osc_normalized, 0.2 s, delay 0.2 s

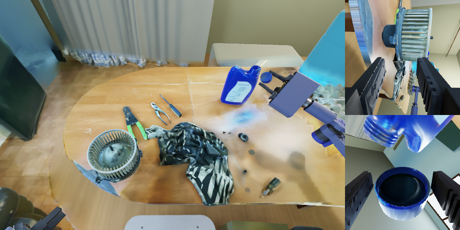R 643 -379 207, 66 73 17, -54 61 -58, 50. L 202 295 110, 85 -48 -22, 19 -11 98, 26. Base. Head 0 52. Camera 133 0 612, 63 -1 -78, -1 -100 1

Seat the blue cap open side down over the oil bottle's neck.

[0.076, -0.012, 0.050, 0.258, 0.187, 0.038, -0.05, 0.000, 0.000, 0.000, 0.000, 0.000, 0.000, 0.41, 0.000, 0.000, 0.000, 0.000, 0.000]
